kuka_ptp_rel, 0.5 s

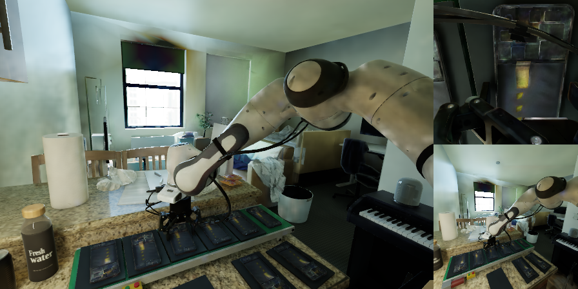R joints -5 55 30 -91 -35 136 -132, 635 237 61, 0 0 -100, -11 -99 0, 89. Camera -20 470 547, 85 -48 -20, -48 -87 4

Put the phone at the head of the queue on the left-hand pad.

PTP_REL {A1 0.08, A2 0.15, A3 -0.11, A4 -0.18, A5 -0.16, A6 0.31, A7 0.19}
